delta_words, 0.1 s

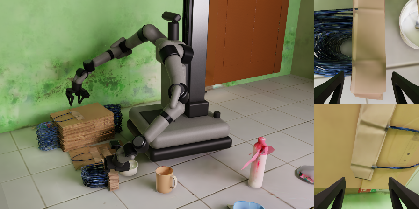R -496 687 1905, -18 98 1, -68 -12 -72, 57. L -206 833 1376, -34 81 48, 91 15 39, 64. Base. Camera 921, 0 34 94, 100 0 0

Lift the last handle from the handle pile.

R right 1 up 4 near 2 ccw 2 close 1 L down 1 away 2 tipaway 0 open 1
